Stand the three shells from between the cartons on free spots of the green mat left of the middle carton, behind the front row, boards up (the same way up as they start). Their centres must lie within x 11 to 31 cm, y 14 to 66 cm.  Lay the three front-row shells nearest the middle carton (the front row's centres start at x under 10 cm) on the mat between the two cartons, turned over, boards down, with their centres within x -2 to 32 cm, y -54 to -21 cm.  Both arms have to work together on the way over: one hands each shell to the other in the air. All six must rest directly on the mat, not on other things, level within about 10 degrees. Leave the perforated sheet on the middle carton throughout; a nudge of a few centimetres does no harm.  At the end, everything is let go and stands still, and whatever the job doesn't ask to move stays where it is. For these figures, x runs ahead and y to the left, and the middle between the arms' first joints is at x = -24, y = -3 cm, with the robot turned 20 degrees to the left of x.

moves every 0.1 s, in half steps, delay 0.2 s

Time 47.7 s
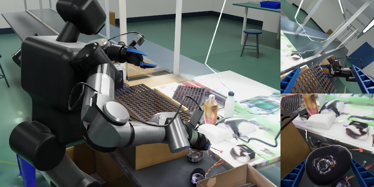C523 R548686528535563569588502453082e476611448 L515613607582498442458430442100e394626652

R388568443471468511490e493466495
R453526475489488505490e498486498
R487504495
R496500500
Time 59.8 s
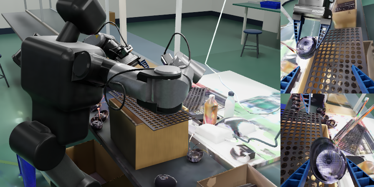C523 R524637588480561577584470546067e520592470 L504631594567544440426531441100e402627650

R473498491493488491490e503482510
R496500498
hold
hold
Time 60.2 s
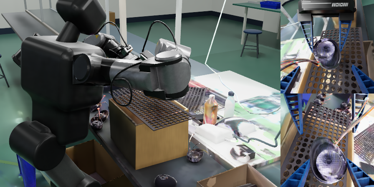C523 R514636585476570568574468559067e522585473 L504631594567544440426531441100e402627650

hold
L513510488500500500485
L522516481500500500486
L521516475500502502492
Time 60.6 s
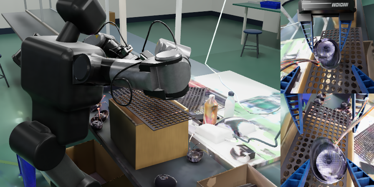C523 R514636585476570567574468559067e522585473 L505631594567544440426531440097e402627650

L518510480
L516508482
L512506486
L511506489
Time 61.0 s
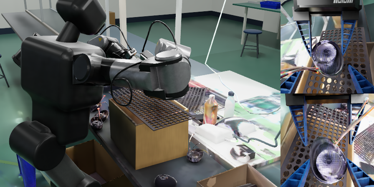C523 R514636585476570568574468559067e522585473 L509634591567545440426531441086e406628648

L509504489
L509504489
L509504489
L507504489
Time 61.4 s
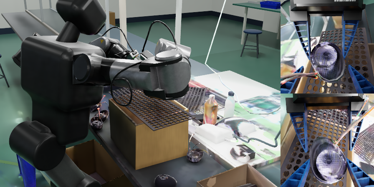C523 R514636585476570568574468559067e522585473 L511636589566545440426531441086e408629647

L505502493500500500460
L504500496500500500460
L502500496500502500460
R496502498 L502498500500500498460
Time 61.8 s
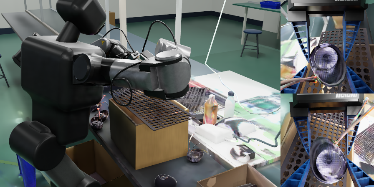C523 R514636585477570568574468559067e522585473 L512636588566545440426530440063e409629647

R496500498 L502498500500500498460
L502498500500500500460
hold
hold
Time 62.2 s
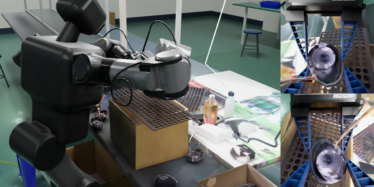C523 R514636585477570568574468559067e522584473 L512637588566544440426530441062e409630647

hold
hold
R498500498500498500524
R498500498500498500524
R498500500500500502520
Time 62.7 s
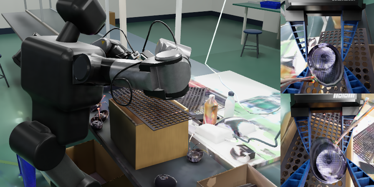C523 R514636585476570568574468559070e522584473 L512637588566545440425530441062e409629647

R504500504
R504500502
R504500502
R504500502
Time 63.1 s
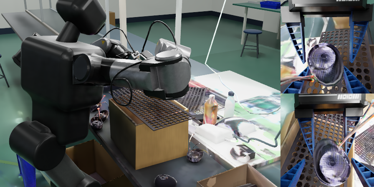C523 R513636585475570567574469560089e522585473 L512636588566544440426531440061e409629647

R505490493500500498512
R506482483500500500512
R508478483502500500507
R508480485
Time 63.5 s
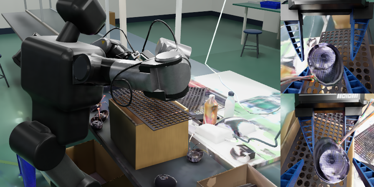C523 R514635584476570567574469560097e522586473 L512636588566544440426531441061e409629647

R508480485
R508478483
R508478483
R508480483
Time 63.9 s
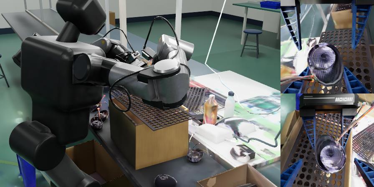C523 R515631580476570567573468560100e521591471 L512636588566544440426531441061e409629647

R505488491
R502496500
hold
hold
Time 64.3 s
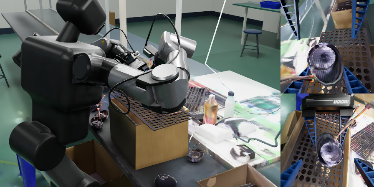C523 R517628578476570567574468560100e520594469 L512636588566544440426531441061e408629647

L513510589500476504490e471500509
L514526788501422510490e411490529
L507524747501432510490e422492523
L458520791501424510490e412482521
L435512782503424510490e413478516
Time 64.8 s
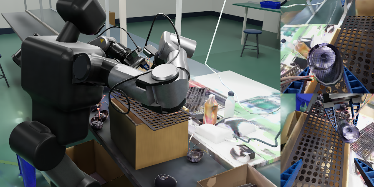C523 R517628578476570568574468560100e520594469 L514639618579547462445528421061e400628649

L446510690505450507490e441484509
L486502532500492500490
L498504500
L498504502
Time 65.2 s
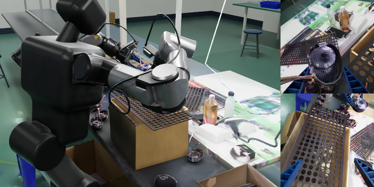C523 R517628578476570568574468560100e520594469 L506640660585552494477527407061e387625652

hold
L494514517496494500490e494502499
L481550561488476501490e475512493
L451600613476452505490e452522486
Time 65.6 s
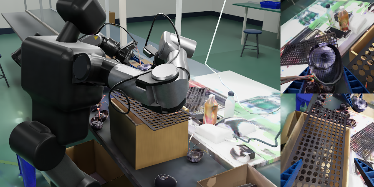C523 R517628578476570568574468560100e520594469 L506641660586551494478527406061e386626652

L411650648471436508490e431528476
L370678660473428507490e418528469
L333690653475428509490e413522464
L310680627481434508490e417514462
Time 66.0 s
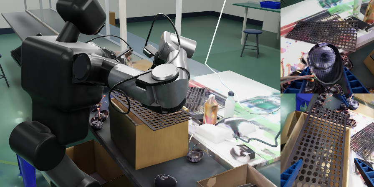C523 R517628578476570568574468560100e520594469 L494661684583553517513510401061e377630648

L310654595487446508490e425508463
L340618557493462509490e442502469
L395570531497476506490e463500480
L457528509498492502490e485498492
